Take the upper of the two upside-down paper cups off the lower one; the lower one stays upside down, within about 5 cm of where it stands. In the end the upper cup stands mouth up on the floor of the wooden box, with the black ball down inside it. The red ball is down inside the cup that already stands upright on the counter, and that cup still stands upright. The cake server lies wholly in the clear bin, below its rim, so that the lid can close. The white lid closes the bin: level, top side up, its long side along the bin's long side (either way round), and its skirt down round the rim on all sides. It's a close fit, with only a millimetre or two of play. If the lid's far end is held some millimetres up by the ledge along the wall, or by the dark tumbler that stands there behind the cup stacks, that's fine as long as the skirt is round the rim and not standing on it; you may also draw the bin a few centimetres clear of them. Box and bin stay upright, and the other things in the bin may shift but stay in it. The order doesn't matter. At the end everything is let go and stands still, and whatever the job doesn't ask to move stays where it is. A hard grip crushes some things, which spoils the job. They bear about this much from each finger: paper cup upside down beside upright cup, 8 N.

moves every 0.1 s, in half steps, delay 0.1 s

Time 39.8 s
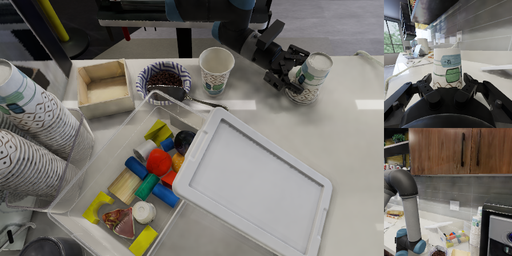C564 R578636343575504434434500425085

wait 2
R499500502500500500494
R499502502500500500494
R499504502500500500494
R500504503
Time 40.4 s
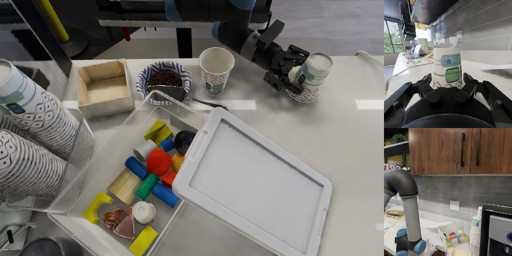C564 R578636343575504434434500425083

R502504501
R502504501
R500504500
R500506500
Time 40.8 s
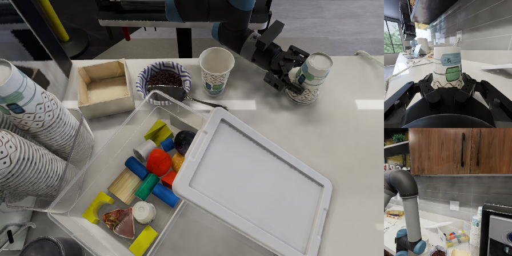C564 R578637343575504434434500425079

R500506500
R500506500
R500504500
R501504498
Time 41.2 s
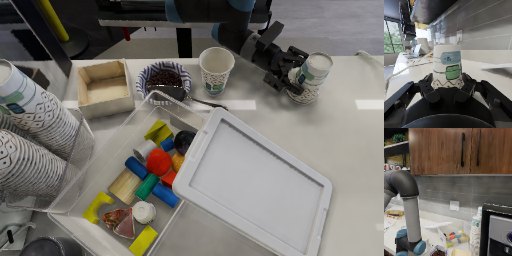C564 R578637343575504434434500425079

R500500500
hold
R500498500
hold
R500494500
R500490500
R500474500
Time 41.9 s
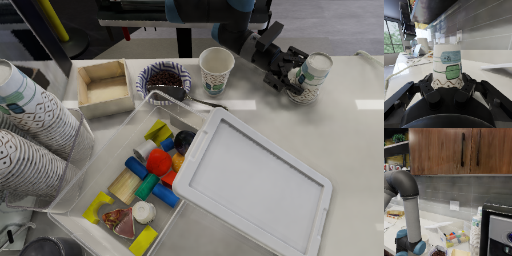C564 R578637343575504434434500425079

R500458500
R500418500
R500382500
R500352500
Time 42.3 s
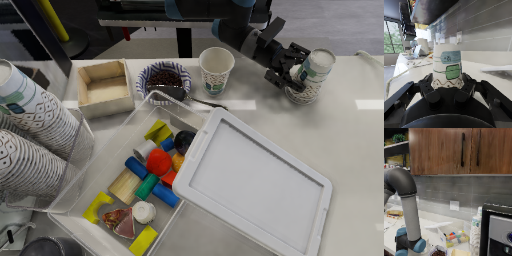C564 R578633343575504434434500425079

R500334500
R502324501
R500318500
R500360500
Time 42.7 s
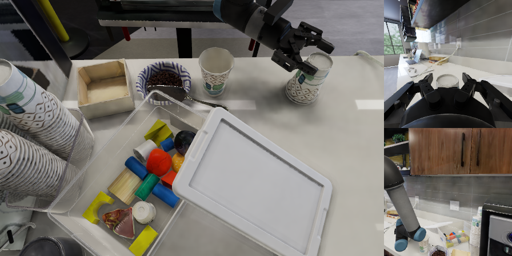C564 R578614343575505434434500425079

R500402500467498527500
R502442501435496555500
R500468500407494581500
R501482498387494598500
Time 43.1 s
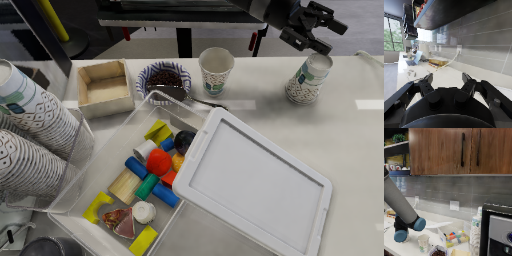C564 R578601343575504434435486425079

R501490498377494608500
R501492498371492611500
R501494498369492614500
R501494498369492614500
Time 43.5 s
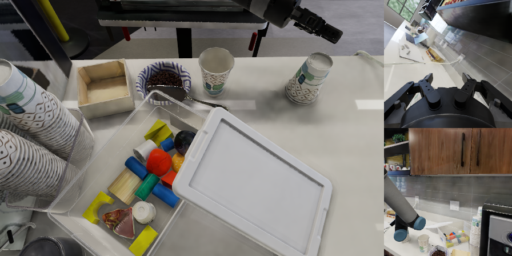C564 R578600343575505434456429445079

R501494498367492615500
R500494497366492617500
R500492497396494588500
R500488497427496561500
